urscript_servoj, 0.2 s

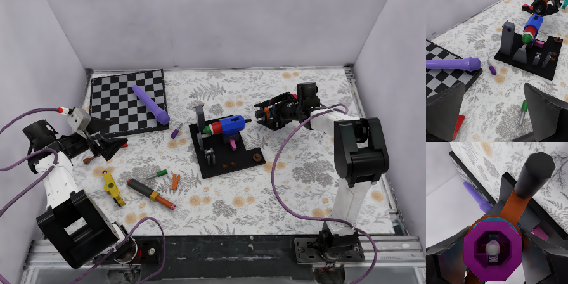R joints 6 112 67 0 -34 82, 454 -130 102, 53 61 -59, -62 -19 -76, 57. L joints 37 73 51 -30 83 51, 299 323 235, 65 -75 -9, -76 -65 1, 79. Camera -181 24 963, 51 2 -86, 0 -100 -2
servoj([0.1097, 1.9543, 1.1683, 0.0059, -0.5879, 1.4374]) # right
rq_move(98) # right
servoj([0.6396, 1.2740, 0.8959, -0.5286, 1.4543, 0.8865]) # left
rq_move(37) # left

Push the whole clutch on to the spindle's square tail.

servoj([0.1190, 1.9694, 1.1366, 0.0270, -0.6176, 1.4592]) # right
rq_move(134) # right
